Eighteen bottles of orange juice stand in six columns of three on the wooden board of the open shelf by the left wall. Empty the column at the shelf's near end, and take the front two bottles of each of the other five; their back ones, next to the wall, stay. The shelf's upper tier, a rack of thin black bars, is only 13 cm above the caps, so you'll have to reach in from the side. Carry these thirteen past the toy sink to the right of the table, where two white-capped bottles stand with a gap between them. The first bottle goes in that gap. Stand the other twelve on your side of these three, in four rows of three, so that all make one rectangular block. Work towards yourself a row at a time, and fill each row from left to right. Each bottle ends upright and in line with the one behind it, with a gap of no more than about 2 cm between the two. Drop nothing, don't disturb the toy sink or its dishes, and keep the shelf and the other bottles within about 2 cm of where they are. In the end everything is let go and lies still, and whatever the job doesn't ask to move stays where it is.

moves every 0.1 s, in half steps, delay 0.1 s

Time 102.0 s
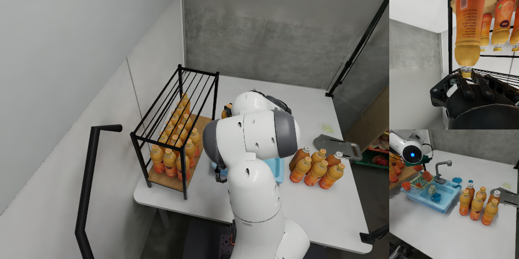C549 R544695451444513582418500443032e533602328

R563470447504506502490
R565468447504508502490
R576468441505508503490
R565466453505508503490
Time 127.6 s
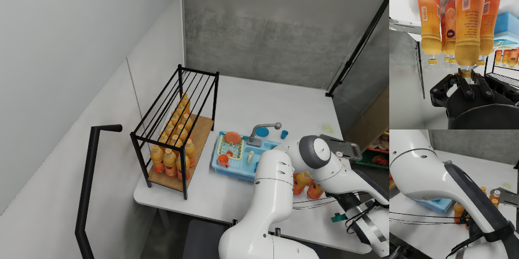C549 R656735380480513597402502479032e584657352

R514534520498510504490
R513532515497508503490
R513532512497508503490
R513532510497508503490
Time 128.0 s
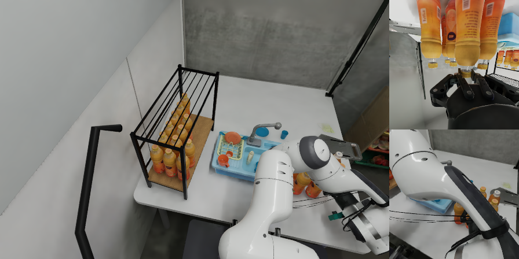C549 R656737382481513597402501480032e583657352

R512534508497508503490
R512532505497508503490
R511528504498506501490
R511526501498506501490
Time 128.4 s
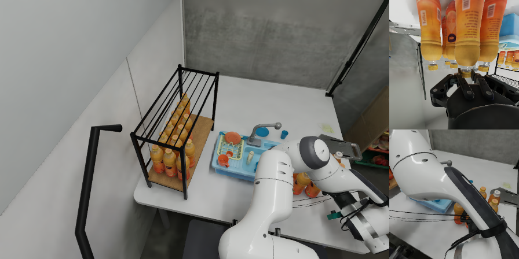C549 R656738383481513597402501481032e583657352

R513524500498506501490
R512524498498506501490
R512524498497506503490
R509522498
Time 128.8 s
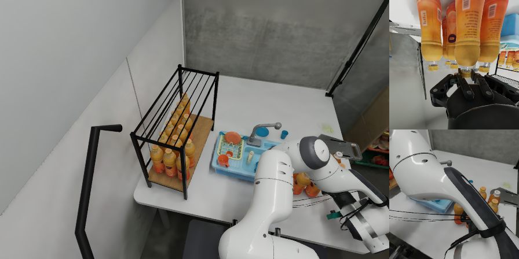C549 R657740383483513598401501483032e583658352

R507516496
R505512496
R503512497
R502512496
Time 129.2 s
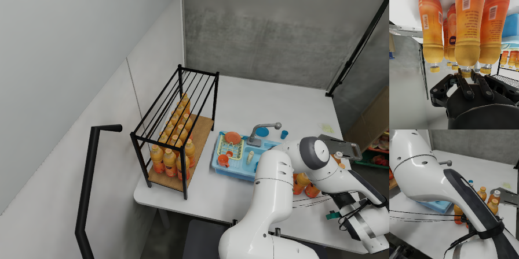C549 R657740383484513598401500484032e583658352

R500512497
R500512497
R500512497
R499512496
R499512496499500498520
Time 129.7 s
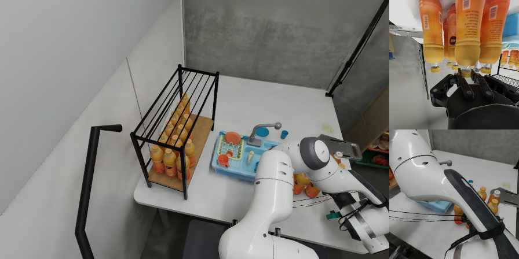C549 R658740383484513598401500484032e584659352

R499512496499500498520
R499512496499500498520
R497508497499498498514
R497500503500498497505
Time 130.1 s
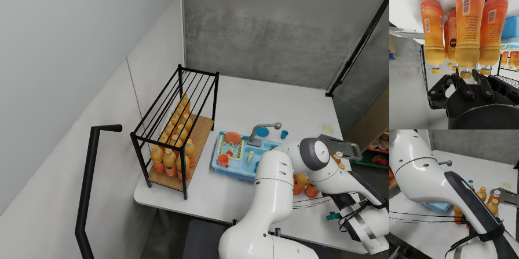C549 R658742382484514598401499484052e584660352

R497492505
R497490505
R495490504
R497490503
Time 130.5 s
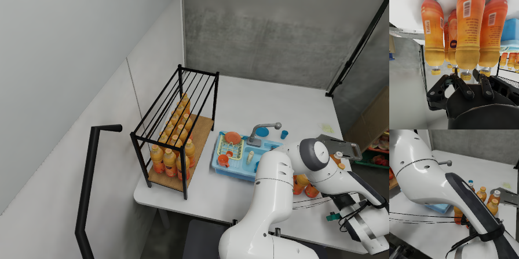C549 R658743382484514598401501483052e584660352

R496490501
R496490501
R496492501
R496466498
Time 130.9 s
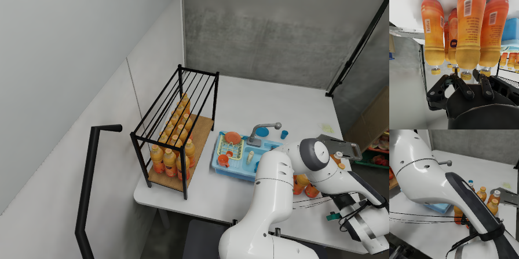C549 R658742383484513598401501483052e584659352

R496442495500498503500
R485402510498492501500
R472372526498488504500
R450358540497486505500
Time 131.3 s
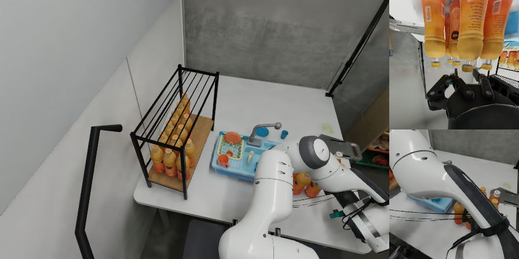C549 R658732384481513597402503480052e581654352

R432356547497484505500
R406368540498482507500
R388380529498480507500
R412422514498486507500
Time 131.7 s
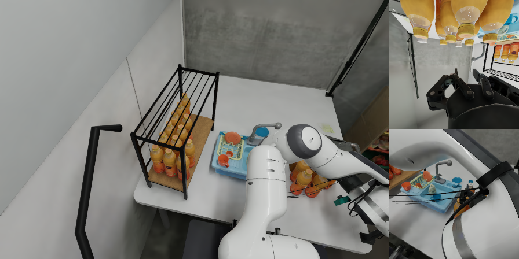C549 R646709392470514595405503470052e570643354

R447456503498494507500
R475482495498498507500
R491494492498500507500
R495494494497498505500
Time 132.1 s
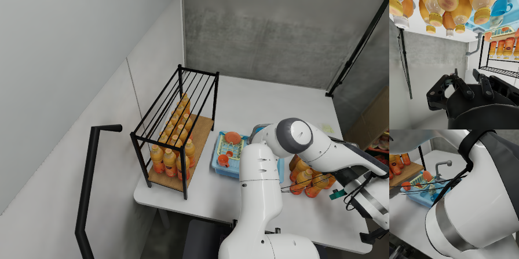C549 R642706392470513594405502469052e565639354

R496492498497498505500
R496492501
R497494503
R497496503
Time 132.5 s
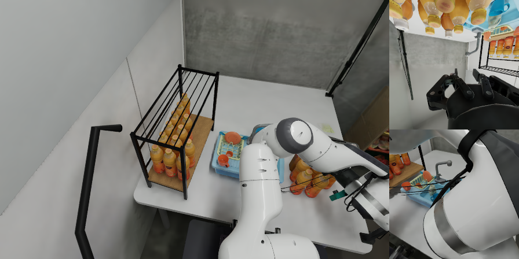C549 R641706391469514594405500469052e565639354

R498498504
R498500504
hold
hold
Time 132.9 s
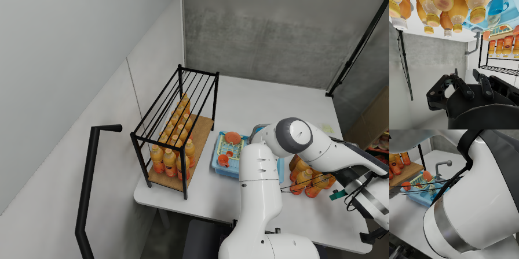C549 R641705391468514594405500468052e564639354

hold
R490502513500498500500e493500501
R452504551500488500500e468498506
R395508605500476500500e428496511
R321514659500462500500e383492510
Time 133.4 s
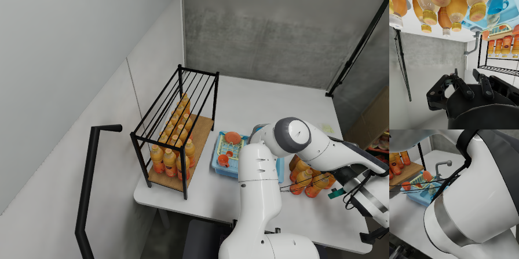C549 R636705396464513592407500463052e559638355

R248522697499450498500e344490504
R304522650499464498500e377492500
R268522647499462498500e363492487
R226518635502458499500e355490471
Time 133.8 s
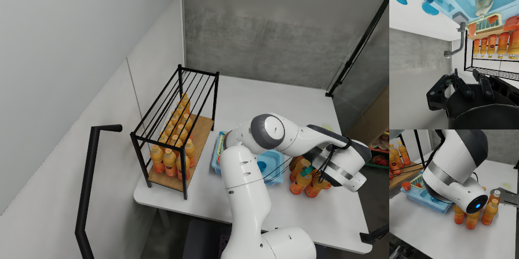C549 R599707422440515579420500440052e539637354

R295512598503470500500e396490476
R244514593502464499500e377490460
R206514573501462502500e370490445
R280512552501472502500e406492457
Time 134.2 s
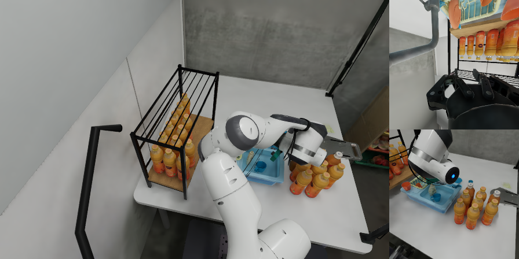C549 R551708437421514560439500420052e518636348

R256516536500470500500e400492443
R262514515501472502500e408492441
R275512504501474502500e420492442
R330512500501482502500e440494454
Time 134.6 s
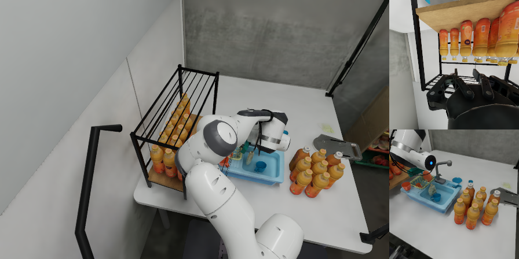C549 R517709438412514545454500411052e505635341

R409510501501494502500e467496473
R475508508
R513506512501508502500
R522506513501508502500
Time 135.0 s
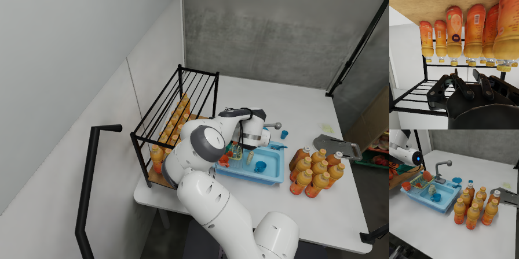C549 R503710437409515539460500408052e498635336

R519506513501508502500
R515506511501508502500
R509506511501506502500
R502504506
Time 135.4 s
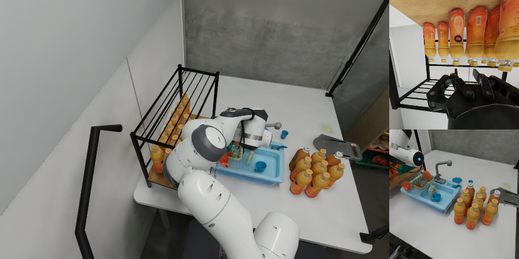C549 R505710438410515542458500409052e499635337

R500504503
hold
hold
hold
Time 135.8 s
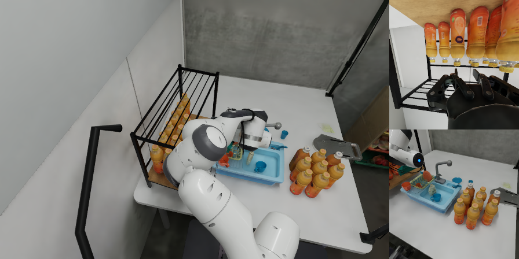C549 R505711439411514543457500410052e499635337

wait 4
R479506518
R456512537501498502500
R440516550
R430516559
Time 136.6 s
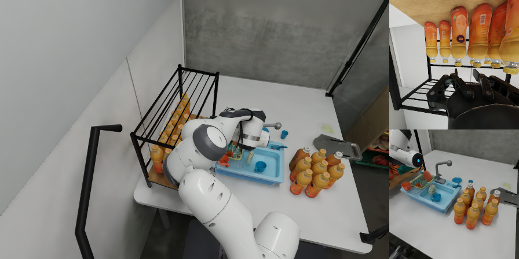C549 R501711442411513543456501410052e499635337

R433516560
R449514548
R457516539496496498500
R465518533496496498500
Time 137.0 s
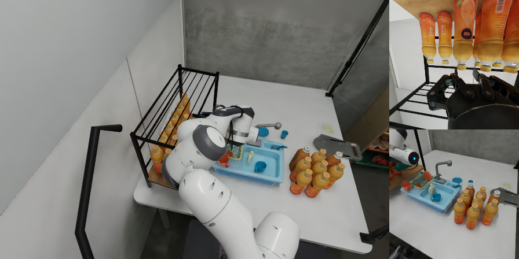C549 R491711450410511543457502410052e498636337

R475520523496496498500
R480524520495496497500
R482526515493496498500
R485526513493496498500
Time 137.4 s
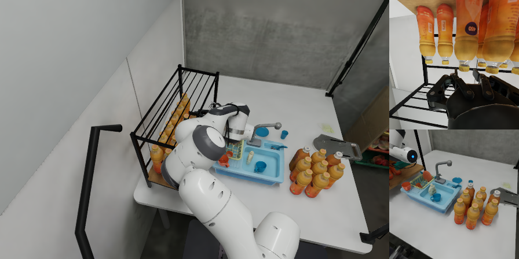C549 R488710452410511543457502410052e498636337

R485524510493498498500
R489524509495498497500
R494524505e498518507
R495524504496498498500e498518507
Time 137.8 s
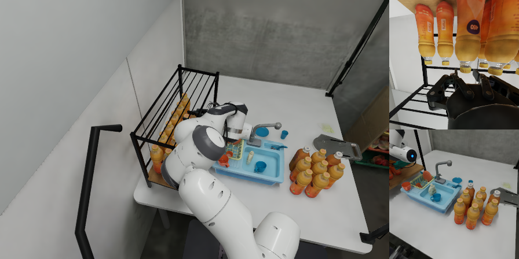C549 R486711454410511543457502410052e498637337

R496524501496498498500
R497522500496496498500
R498520501
R498518501496496498460
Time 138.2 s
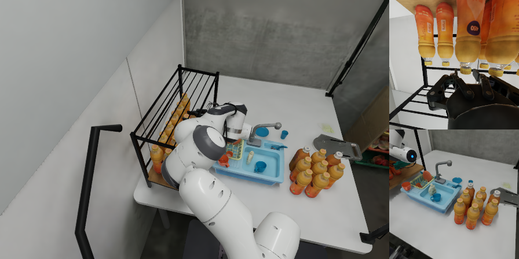C549 R486711454410512543457501410052e498637338

R499516498496498498460
R499512498496498498460
R497504497497498500460
R500500497500498500467
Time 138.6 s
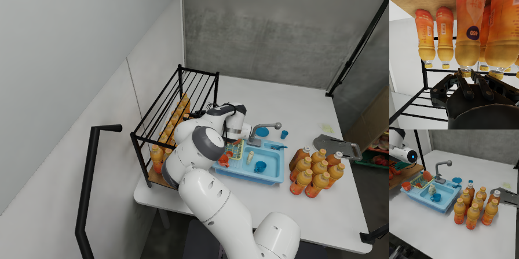C549 R486713454410513542458500409032e498639338

R500500497500498500468
R500500497500498500468
hold
hold
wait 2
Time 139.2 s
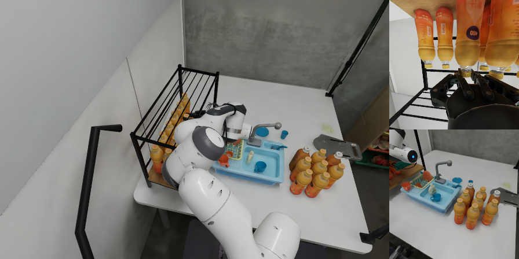C549 R486713454410513541458500409032e498639338

hold
hold
R502484496
R505468496
R505468496
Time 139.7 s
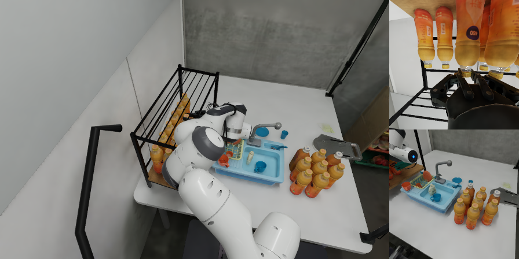C549 R486713454410513541459500409032e498639338

R502470496
R500470497
R497470497
R497470497
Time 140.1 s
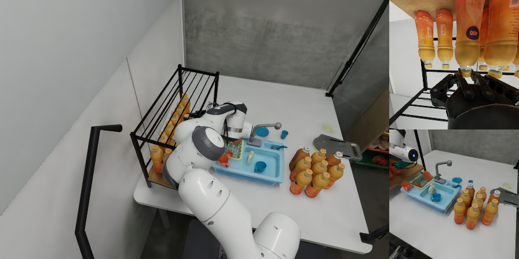C549 R487713454410514540459500409032e498639338

R497470497
R497470500
R497472500
R499476498
R499480498
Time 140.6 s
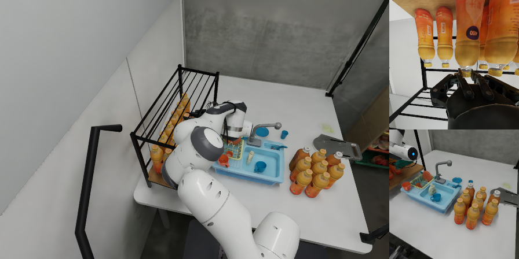C549 R486711454410515540460500409032e498638337

R502486499
R500490500
R500494500
hold
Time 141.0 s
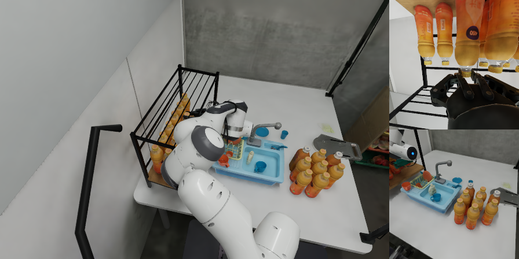C549 R487709453410513541459500409032e498637337

hold
R497502500
R497502500
hold
hold
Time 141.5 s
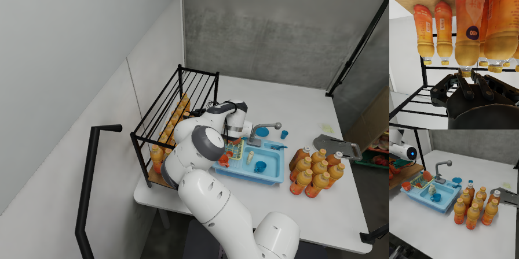C549 R486709453410513541459499409032e498636337

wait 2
R534480487
R565458471502502499490
R587446460
R595442454500504497490
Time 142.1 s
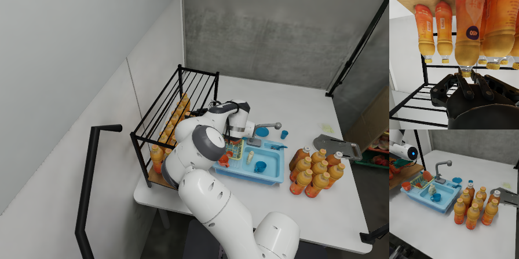C549 R492706451410513541458499409032e499634337

R588444452
R559460461
R554464462502502499490
R557464459
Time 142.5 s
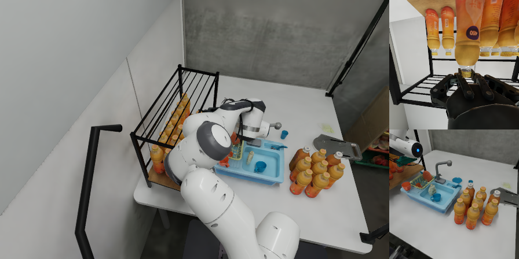C549 R505699445411512544456499410032e502629335

R568462456502502496490
R555466466
R560466465502504496490
R564466461
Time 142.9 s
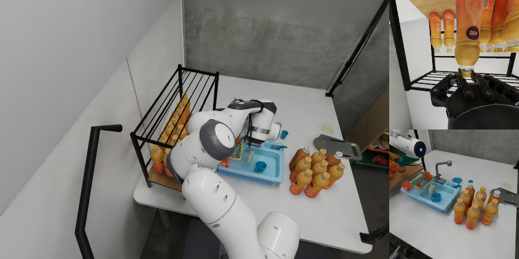C549 R515695440412513546453499411032e504626335

R573466456502504499490
R560470465
R565472466502504499490
R568474463503504497490
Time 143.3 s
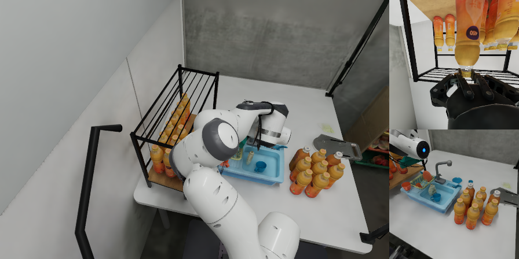C549 R524693434414513549451498413032e506624335

R579474460503504497490
R564476470
R568478469503504497490
R571480466503504497490
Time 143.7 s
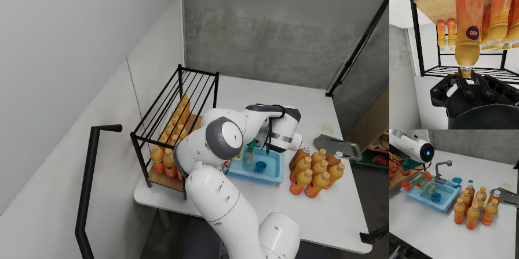C549 R534692428415512552448498415032e509622336

R580482458502506496490
R565482469
R568484466503506497490
R571486463503506497490
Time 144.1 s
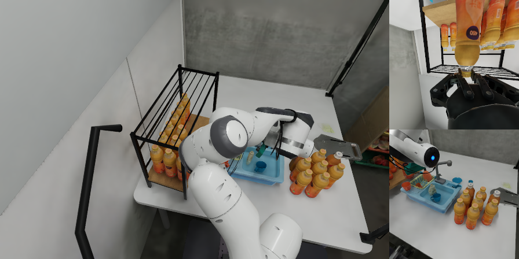C549 R545692422418512555444498417032e512622338

R579488457502506496490
R565486466502504496490
R570488465502506496490
R571490463502506496490
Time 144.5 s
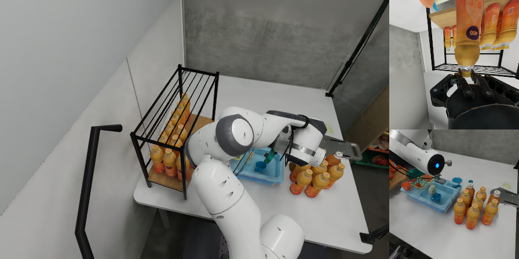C549 R553692416420512559440498420032e516622340

R579494457500506494490
R565494466500504494490
R571496463500506494490
R574500461499506493490
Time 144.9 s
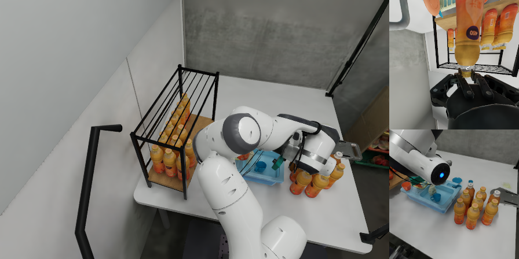C549 R564693410424510564436498423032e522622343

R581504453499508493490
R567502462499506493490
R570506459499506493490
R572508455499506493490
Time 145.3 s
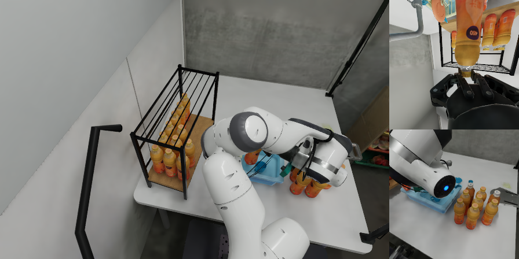C549 R572694404427510568432498427031e527623345

R578512450498508491490
R566508460496506493490
R569512458498506494490
R569516455498506494490
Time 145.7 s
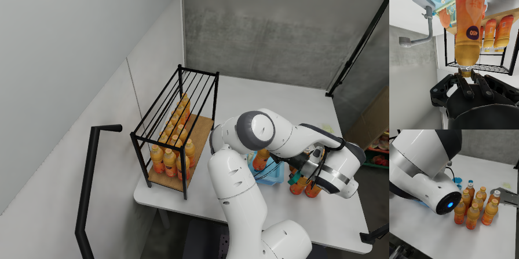C549 R583697396432511573427499432031e534625348

R577520448498508494490
R562518458498506494490
R565522456496508495490e543552532
R566524454496508495490e546558532
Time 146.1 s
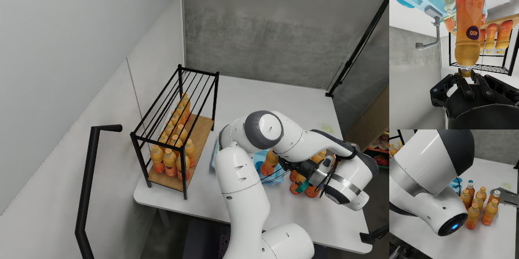C549 R591699390437511577422499437031e541629351

R574530448496510495490
R563526460496508495490
R569528458496508495490
R572530458499510496490e556566526
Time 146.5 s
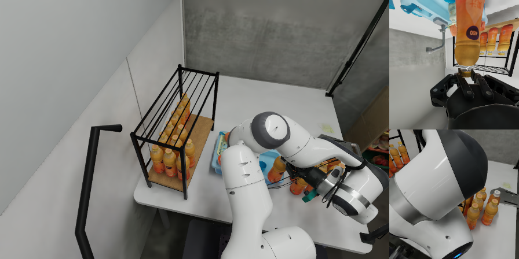C549 R599703383442511581419499442031e547633354

R579532454499512496490e563572525
R567528464497508497490
R573532462496508495490
R577532464496510495490
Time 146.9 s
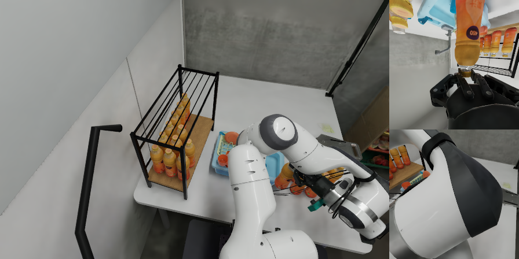C549 R607707377449511585414499449031e555638355

R587534460496512495490e564572511
R574526469497508497490e552570511
R577528467496510498490
R579534467494510500490
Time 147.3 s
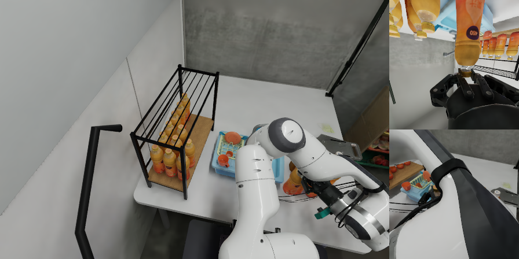C549 R617711372457511589410501456031e563644356

R588536465496514501490
R575528471496510501490e550558500
R582528470494512502490e551556496
R586528469494514502490
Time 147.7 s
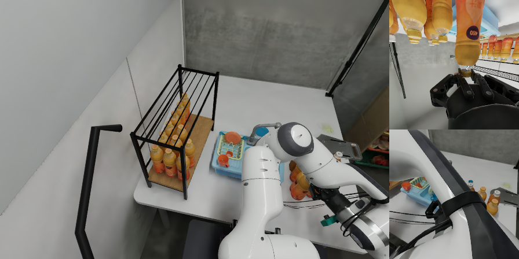C549 R629716366466511593406503465031e572649355

R594532468494516505490
R577528474494512505490
R585530473494514505490
R593532474493516504490e548532486
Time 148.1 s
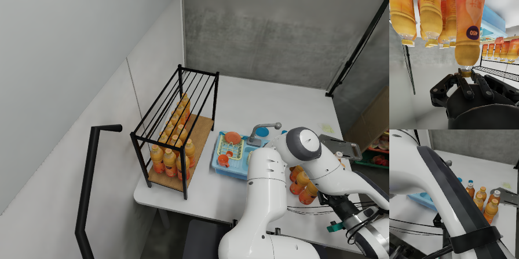C549 R638719362473510596404502473031e579652353

R603534473493520504490e550530481
R584528479493516504490
R588530480493516504490
R594532481493518504490
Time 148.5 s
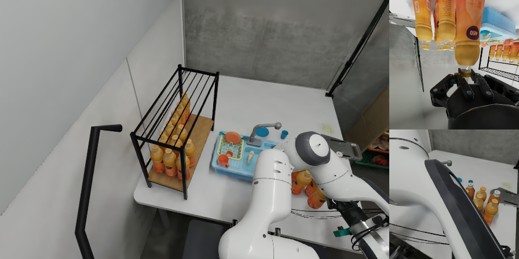C549 R648721359481511598402502481031e584654351

R607534481493522504490
R589528485495518504490
R591528493497518505490
R595530504497520505490
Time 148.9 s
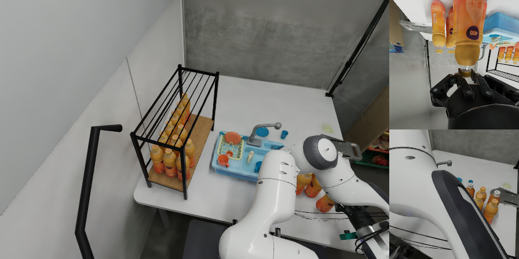C549 R659725357491511599400502491031e588654349

R594530509497520505490
R588530530497520505490
R582530551498520504490
R567522548498516504490
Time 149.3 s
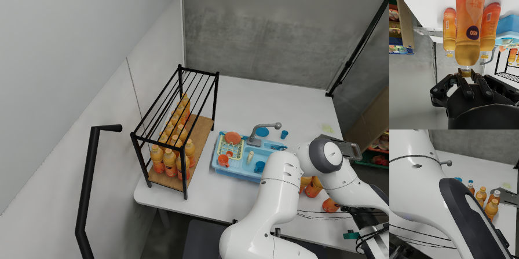C549 R670730360501513599400502500031e590655348

R550522560500514506490
R539520559498512504490e497474497
R533522558498512504490e497472497
R528520555498510504490
